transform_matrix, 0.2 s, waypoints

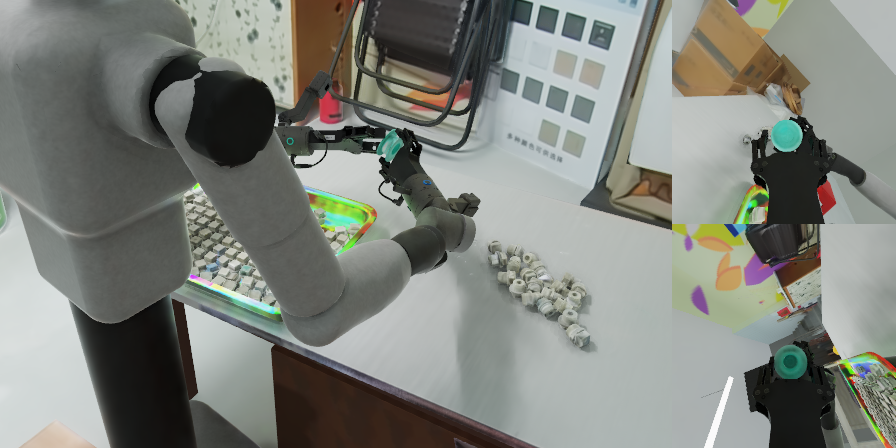R 560 -29 175, 57 82 3, -36 28 -89, 56. L 561 -6 183, 47 -87 11, -66 -26 70, 72. Camera -366 -699 777, 62 55 -56, 66 -75 0
right matrix: 0.742 -0.356 0.568 0.560 -0.496 0.279 0.822 -0.029 -0.451 -0.892 0.030 0.175; gripper: 0.056
left matrix: 0.587 -0.659 0.471 0.561 0.407 -0.263 -0.875 -0.006 0.700 0.705 0.114 0.183; gripper: 0.072

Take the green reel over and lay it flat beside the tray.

right matrix: 0.741 -0.356 0.569 0.560 -0.497 0.278 0.822 -0.029 -0.451 -0.892 0.029 0.175; gripper: 0.045
left matrix: 0.588 -0.658 0.470 0.561 0.403 -0.266 -0.876 -0.015 0.701 0.705 0.109 0.179
